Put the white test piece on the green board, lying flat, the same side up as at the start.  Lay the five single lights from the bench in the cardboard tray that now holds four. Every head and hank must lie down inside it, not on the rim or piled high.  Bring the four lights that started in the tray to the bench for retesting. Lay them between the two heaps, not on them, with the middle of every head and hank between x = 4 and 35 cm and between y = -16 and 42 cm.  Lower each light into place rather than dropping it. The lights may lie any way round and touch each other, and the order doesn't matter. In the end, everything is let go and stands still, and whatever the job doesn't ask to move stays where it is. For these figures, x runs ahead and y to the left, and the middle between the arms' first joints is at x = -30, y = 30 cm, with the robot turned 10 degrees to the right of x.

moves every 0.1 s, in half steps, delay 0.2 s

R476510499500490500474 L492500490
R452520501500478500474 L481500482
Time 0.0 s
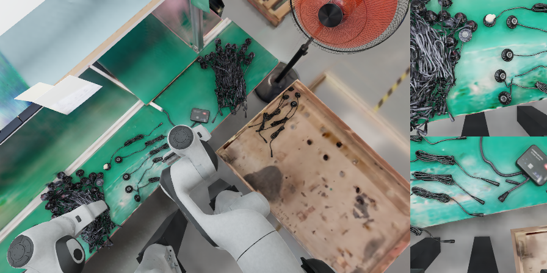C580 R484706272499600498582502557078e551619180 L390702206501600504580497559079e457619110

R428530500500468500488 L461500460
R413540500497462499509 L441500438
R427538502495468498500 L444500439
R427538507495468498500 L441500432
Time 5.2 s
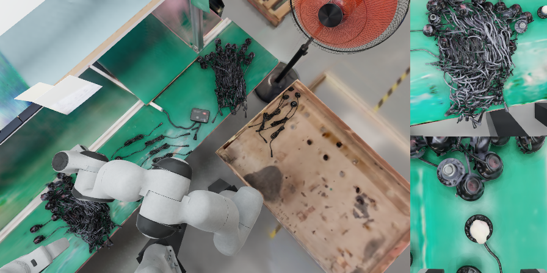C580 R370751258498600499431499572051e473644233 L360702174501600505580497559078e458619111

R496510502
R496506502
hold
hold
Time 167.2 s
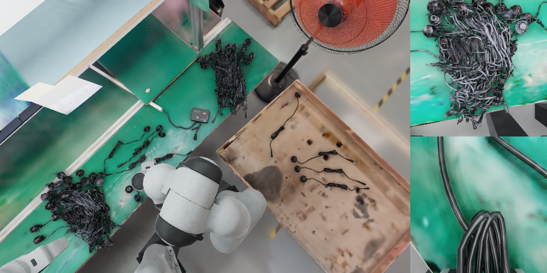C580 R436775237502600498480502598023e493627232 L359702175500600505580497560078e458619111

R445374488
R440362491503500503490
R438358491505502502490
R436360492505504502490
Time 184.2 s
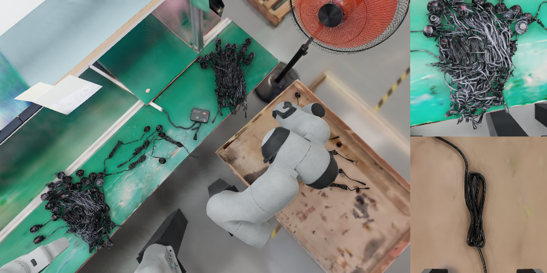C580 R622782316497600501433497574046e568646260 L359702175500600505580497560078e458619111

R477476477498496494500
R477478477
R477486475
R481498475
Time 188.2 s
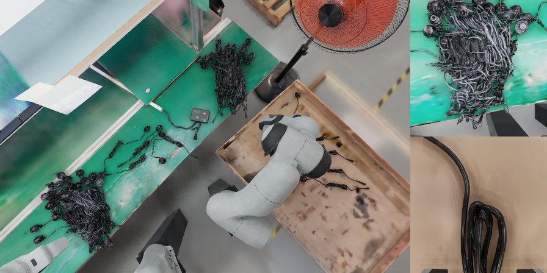C580 R614806308501600498430502571046e573660267 L359702175500600505580497560078e458619111

R503502503503498503493
R503502501503498503493
R504502500503498503486
R502502499503498501486
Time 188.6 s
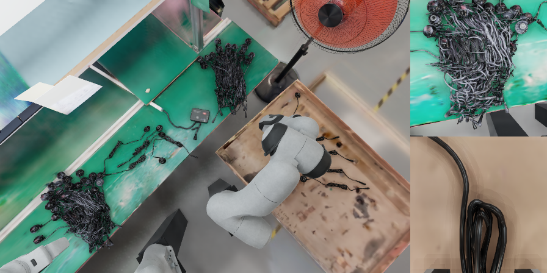C580 R614806308500600499429501571033e573660267 L359702175500600505580497560078e458619111

R502502499503500501486
R498502501500500500486
R498500501500500500493
R498500501500500500493
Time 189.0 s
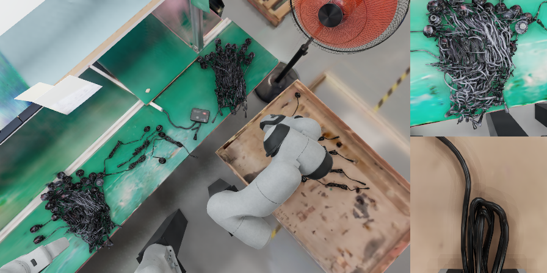C580 R614807308499600500429499570025e574660266 L359702175500600505580497560078e458619111

R499482503500500500493
R500464504
R504422509
R505380511
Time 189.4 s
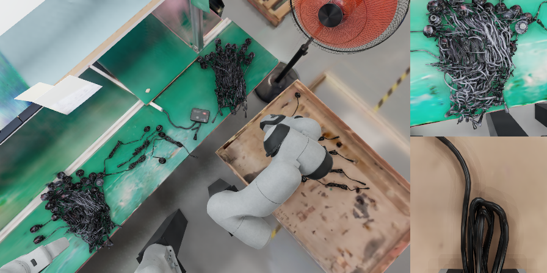C580 R615806308499600500429499570025e574659266 L359702175500600505580497560078e458619111

R502342510
R497320503
R487356490e452390442
R480358483494500500490e449394437
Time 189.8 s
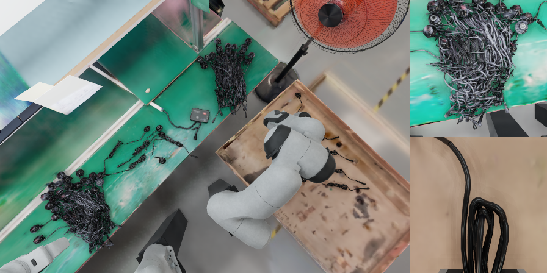C580 R618792313500600503429498570025e572652262 L359702175500600505580497560078e458619111

R480362478492502501490
R484352477491504499490
R487338479491504499490
R488330481491504499490
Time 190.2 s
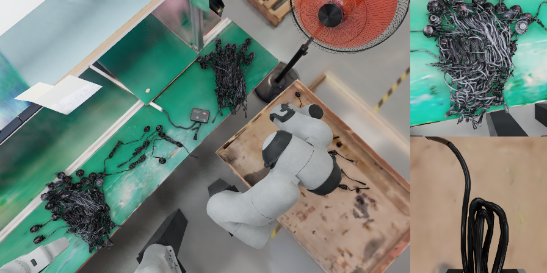C580 R619774316499600503428497569025e566639255 L359702175500600505580497560078e458619111

R484328483493504499490
R480330483493504499490
R477334481493504499490
R462340477491504499490
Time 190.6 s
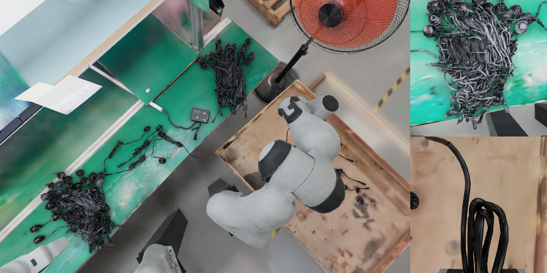C580 R621751318499600504428497569025e560629246 L359702175500600505580497560078e458619111

R449344476491506499490
R426354473492506497490
R406364468492506497490
R396394459492506497490
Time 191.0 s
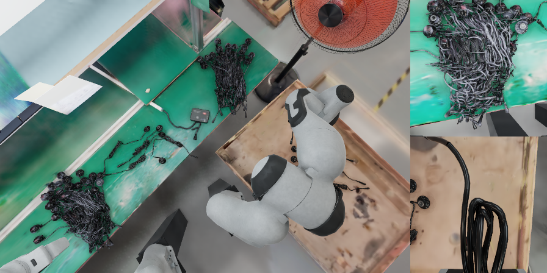C580 R616729318498600503427497569025e552621235 L359702175500600505580497560078e458619111

R390420451492506497490
R390440444492506497490
R391454442492506497490
R391458442494506496490
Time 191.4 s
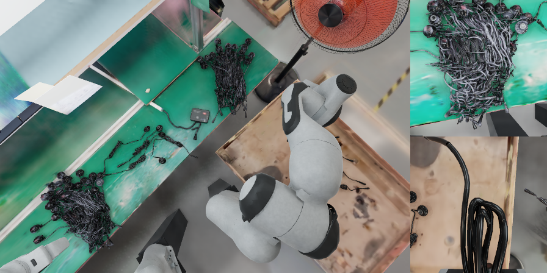C580 R604715318498600503427497569025e544616225 L359702175500600505580497560078e458619111

R393460441494506496490
R392460439494506496490
R392460439494506496490
R394460438494506496490
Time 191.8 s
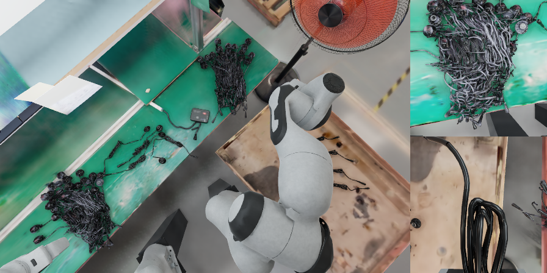C580 R590709316498600503428497569025e538613217 L359702175500600505580497560078e458619111

R399464441494506496490
R411468442496506495490
R422472444496506495490
R436478447496506495490
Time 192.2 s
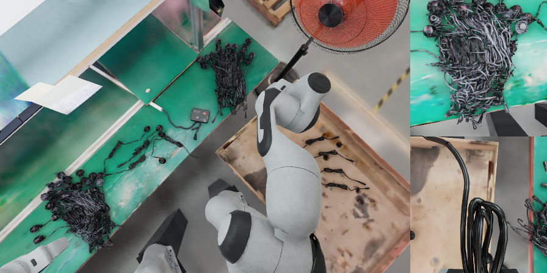C580 R576704313498600502427497569025e533612209 L359702175500600505580497560078e458619111

R446482449494506496490
R459488454495508498490
R464490456495508498490
R468492459497508497490
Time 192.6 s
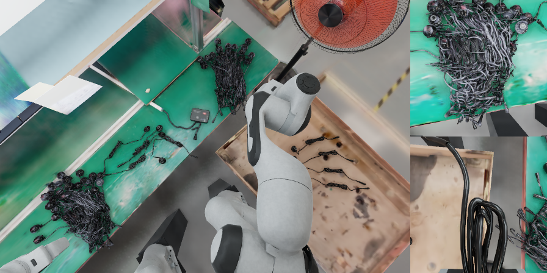C580 R569701311499600502427498568025e530612203 L359702175500600505580497560078e458619111

R468494459497508497490
R468492459497508497490
R467492458495508498490
R467492458496508500490
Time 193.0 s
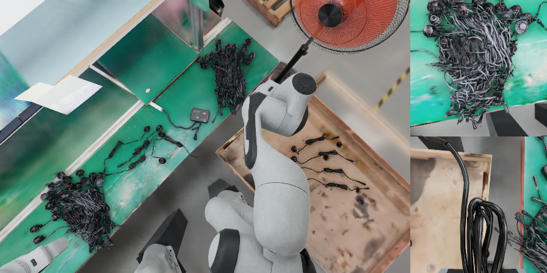C580 R566700311499600502427498568025e529612201 L359702175500600505580497560078e458619111

R472492460497508499490
R477496462497508499490
R482498462497508499490
R484498463496508500490
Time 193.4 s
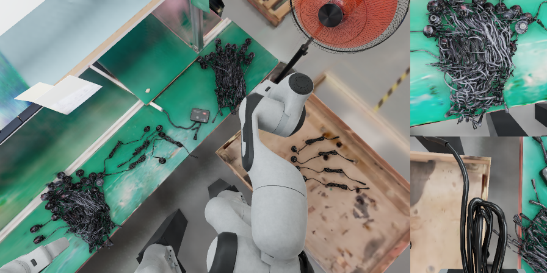C580 R564699310499600502427498568025e529612200 L359702175500600505580497560078e458619111

R484498463496508500490
R485498465497508499490
R487498469497506499490
R492496475
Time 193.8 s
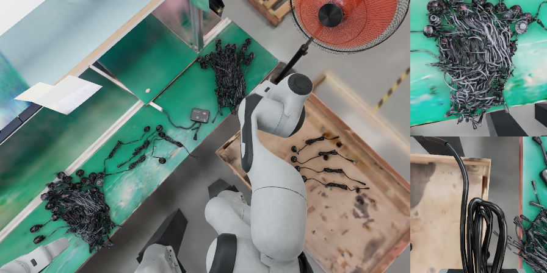C580 R563700309499600500428499569025e528613199 L359702175500600505580497560078e458619111

R497496484
R504498494
R507500501
R507502506
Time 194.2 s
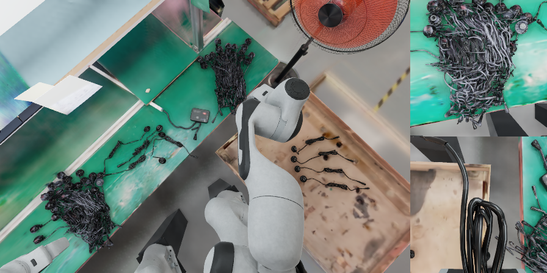C580 R561699305499600500429499571025e527613195 L359702175500600505580497560078e458619111

R505504507
R503504507
R503504507
R503502507
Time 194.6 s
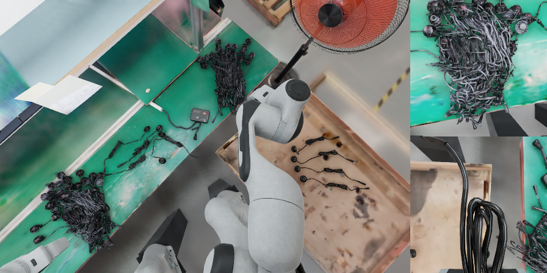C580 R562699305499600500429499571025e527613194 L359702175500600505580497560078e458619111

R503502507
R503502507
R501502508
R501502508
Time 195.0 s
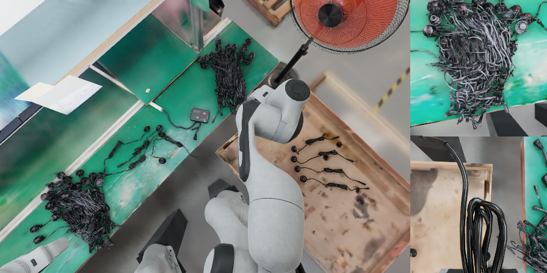C580 R562699305500600500429500570025e527613195 L359702175500600505580497560078e458619111

R503500507
R503498507
R502498506
hold
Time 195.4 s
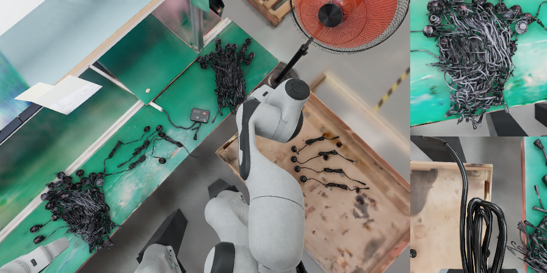C580 R562700305499600500429500571025e527613196 L359702175500600505580497560078e458619111

hold
hold
hold
hold
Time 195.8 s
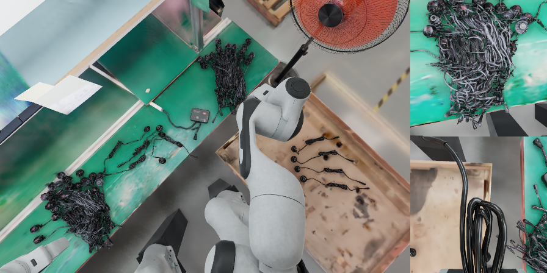C580 R562699306499600500429500571025e528613196 L359702175500600505580497560078e458619111

hold
hold
hold
hold
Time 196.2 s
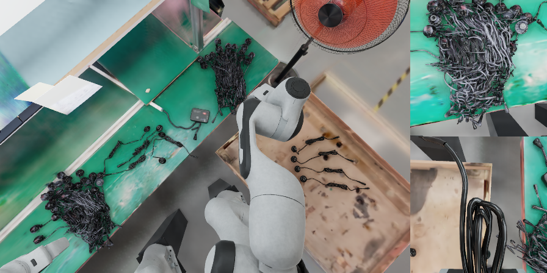C580 R562699306499600500429500571025e528613196 L359702175500600505580497560078e458619111

hold
hold
hold
hold
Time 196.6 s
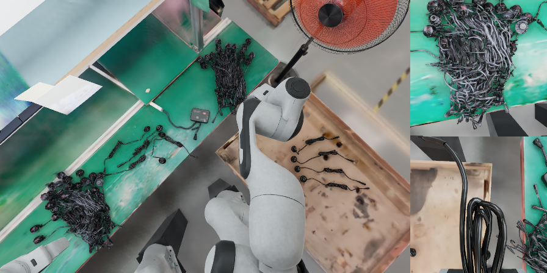C580 R562699306499600500429500571024e528613196 L359702175500600505580497560078e458619111

hold
hold
hold
hold
hold
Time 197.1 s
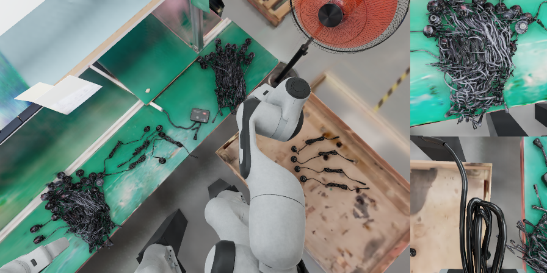C580 R562699306499600500429500571024e528613196 L359702175500600505580497560078e458619111

hold
R470496506
R442494516
R415490525502498499490
R398488530
R392484532501496502490
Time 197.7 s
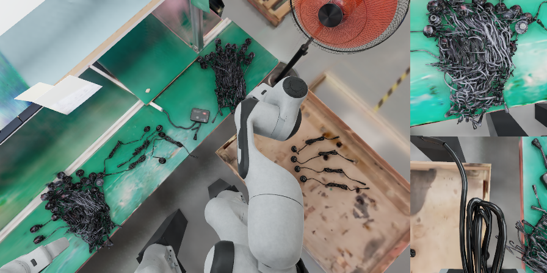C580 R558699307501600499429501571025e527613196 L359702175500600505580497560078e458619111

R393482534
R418484528502498506490
R418486528500498506490
R415488529499500507490
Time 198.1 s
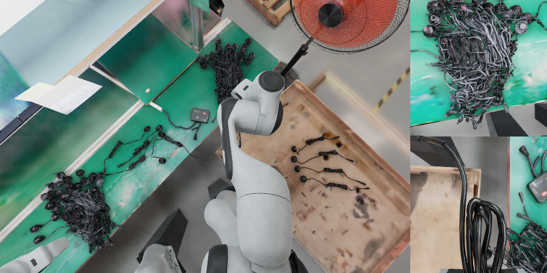C580 R543698311503600500428502569025e526613196 L359702175500600505580497560078e458619111

R404488534499500507490
R416490531497500508490
R413492535497498508490
R409492536495498509490
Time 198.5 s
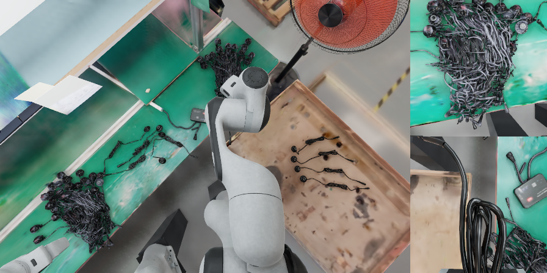C580 R533696314504600502427501569025e525613197 L359702175500600505580497560078e458619111

R402492539495498509490
R414494534495500509490
R409496532495498509490
R407496531495498509490
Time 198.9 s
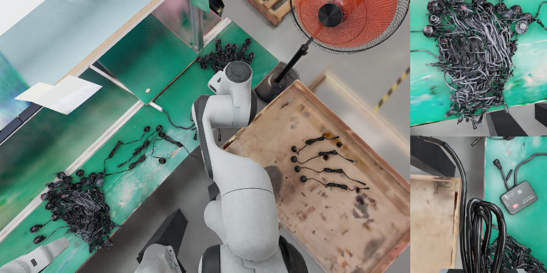C580 R521695318504600502426501568024e525613200 L359702175500600505580497560078e458619111

R397494533495498509490
R411494527495500509490
R406496524495500509490
R405498523495500509490
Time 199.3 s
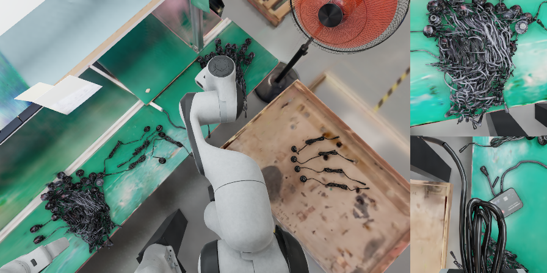C580 R510694321503600502426501567024e525613204 L359702175500600505580497560078e458619111

R395498523494498507490
R411500520494498507490
R407500517494498507490
R405502516494498507490
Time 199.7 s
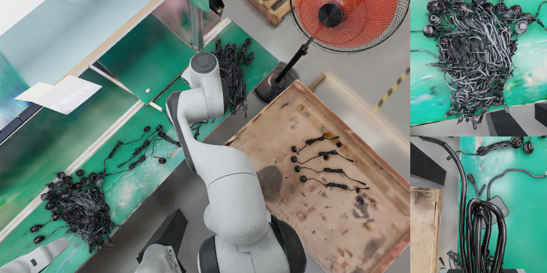C580 R498694323502600503425500566024e524613208 L359702175500600505580497560078e458619111

R396502516495498504490
R412502513495498504490
R410504512494498502490
R409506510
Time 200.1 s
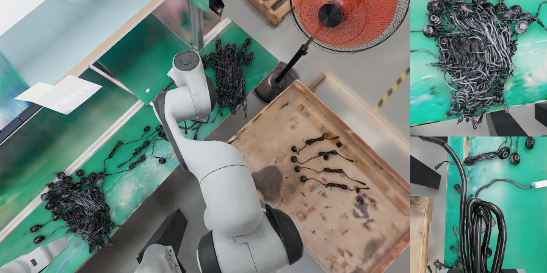C580 R485694324501600502425499566024e523613213 L359702175500600505580497560078e458619111

R400506510
R415506510
R412508507496496502490
R410508503496496502490
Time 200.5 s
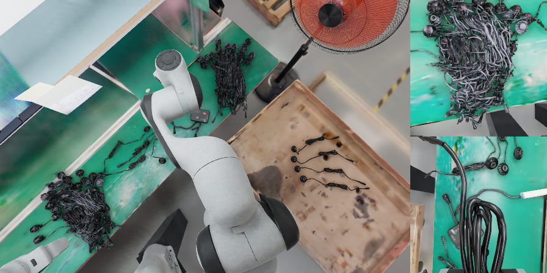C580 R473695325501600502425499566024e522614217 L359702175500600505580497560078e458619111

R400510501496496502490
R414508502
R409510501
R408510502
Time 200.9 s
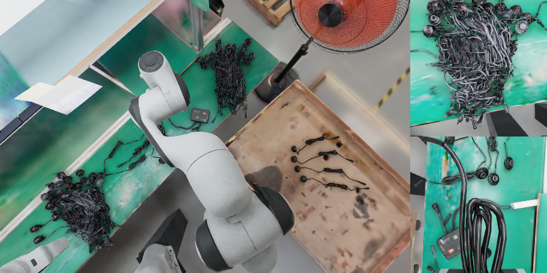C580 R462696324501600502424499565024e521615222 L359702175500600505580497560078e458619111

R399512501496496502490
R412510502494496502490
R410516497494496502490
R410520492494498500490
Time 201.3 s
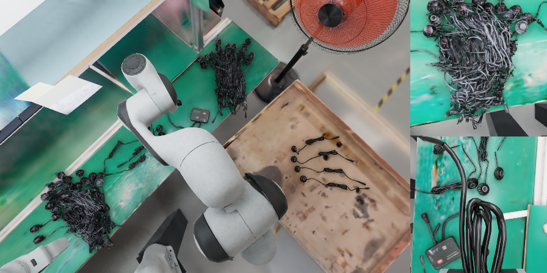C580 R450697323500600503423499564024e519616228 L359702175500600505580497560078e458619111

R402524489
R417520489e470522543
R419526482e468520537
R422534474496498500490
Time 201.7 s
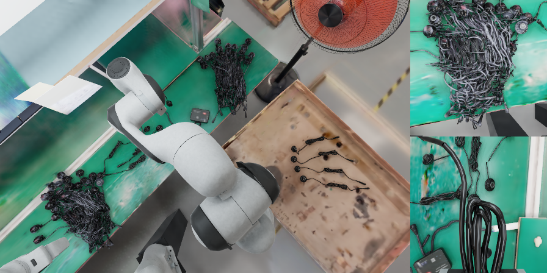C580 R438700320500600502423499564024e517619233 L359702175500600505580497560078e458619111

R419542467
R433536474
R436542471
R438548467
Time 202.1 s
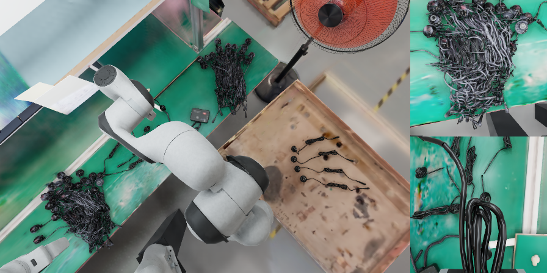C580 R429706315502600500422501563024e513621236 L359702175500600505580497560078e458619111

R435556460
R446548464
R447554457
R447556453
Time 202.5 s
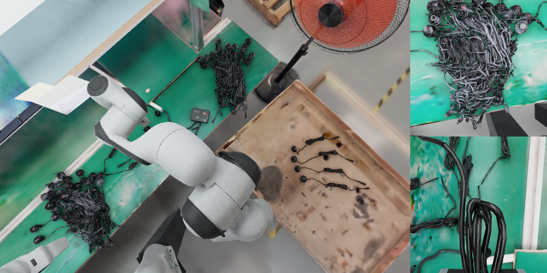C580 R421712310502600500422501563024e510623239 L359702175500600505580497560078e458619111

R444562445
R452552453
R451556451
R449558452
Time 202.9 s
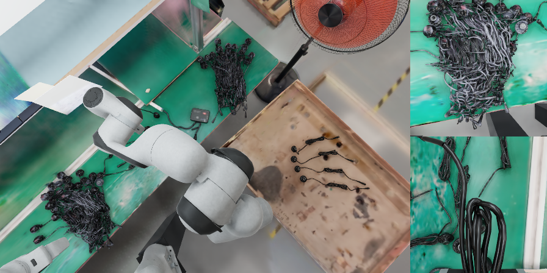C580 R415719303502600500422501563024e507625241 L359702175500600505580497560078e458619111

R446566449
R454556457
R455562454
R455566456
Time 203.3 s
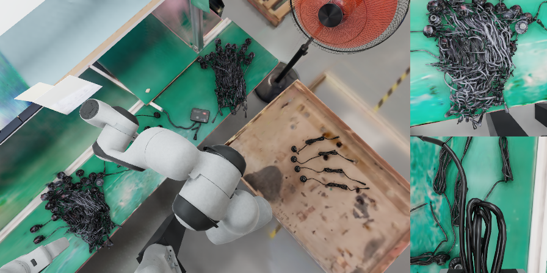C580 R408727296502600500422501563024e503627242 L359702175500600505580497560078e458619111

R452574453
R463558464
R463564464
R464568465
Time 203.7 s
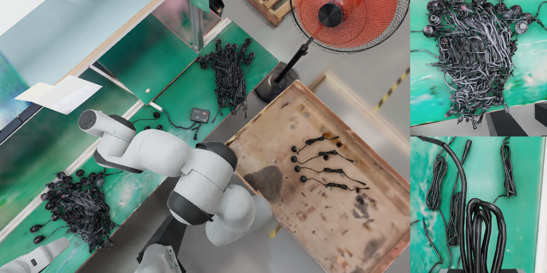C580 R403736290501600500422501563024e499631245 L359702175500600505580497560078e458619111

R460574462
R456584458
R456592458
R455592460
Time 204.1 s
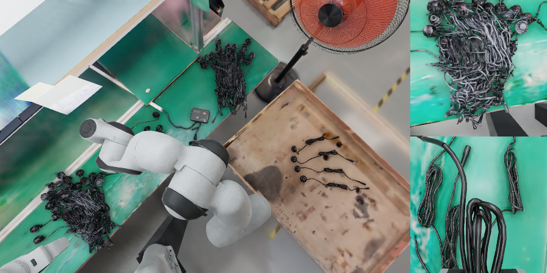C580 R399745285502600500422501563024e494635247 L359702175500600505580497560078e458619111

R454590463
R450588465
R453578470
R453568472
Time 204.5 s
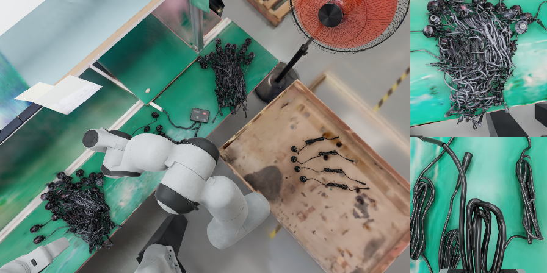C580 R395758278502600500422501563024e488640249 L359702175500600505580497560078e458619111

R454560474
R453554472
R451550471
R453544472
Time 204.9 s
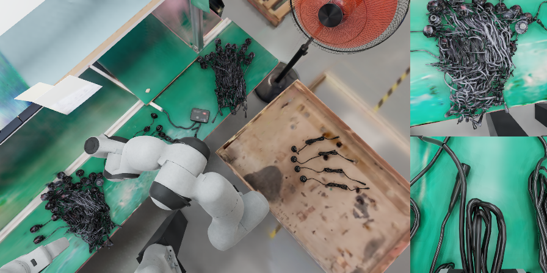C580 R391767272502600499422502563024e482646250 L359702175500600505580497560078e458619111

R457540475
R465530484502500504518
R474520496502500504518
R479512502502500504515
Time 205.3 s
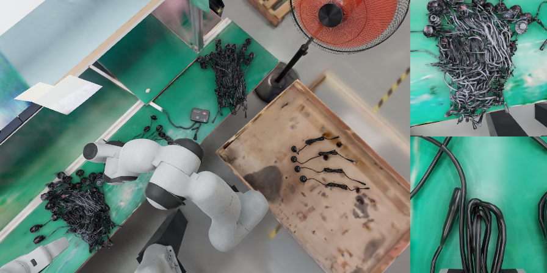C580 R386772268502600499422502562026e479650249 L359702175500600505580497560078e458619111

R483506505
R484506504
R484506503
R487508501
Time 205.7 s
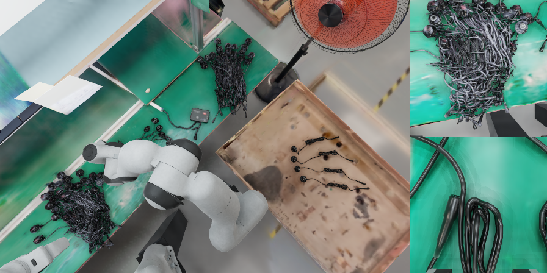C580 R386772268501600500422501562040e478651249 L359702175500600505580497560078e458619111

R489508500
R494460500
R498410501
R510384502500512500500
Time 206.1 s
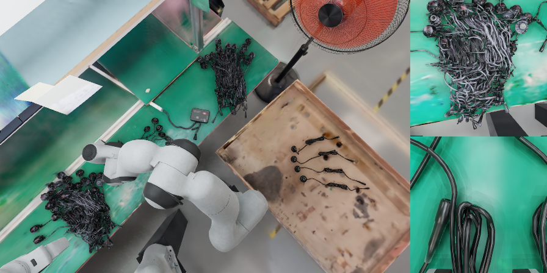C580 R384773268500600500422500562040e477651249 L359702175500600505580497560078e458619111

R529368501498524496500
R562380502496536495500
R590400501496540495500
R616434503496542495500
